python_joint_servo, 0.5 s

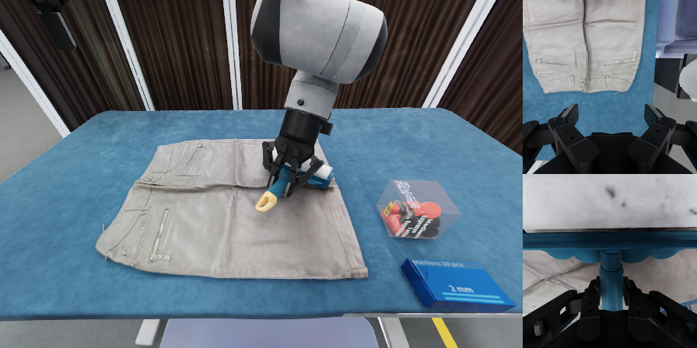R joints 10 24 9 -128 26 128 -17, 397 -32 44, -45 27 -85, -49 -87 -2, 27. L joints 1 -40 0 -154 0 113 44, 331 253 310, 0 1 -100, -100 -3 0, 85. Camera 84 -10 361, 74 4 -67, 5 -100 -1
right.servo_j([0.179, 0.418, 0.157, -2.238, 0.446, 2.231, -0.298])
right.gripper.move(0.027)
left.servo_j([0.019, -0.705, -0.008, -2.680, 0.002, 1.971, 0.767])
left.gripper.move(0.085)

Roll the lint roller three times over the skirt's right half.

right.servo_j([0.078, 0.629, 0.080, -1.838, 0.311, 1.990, -0.321])
right.gripper.move(0.000)
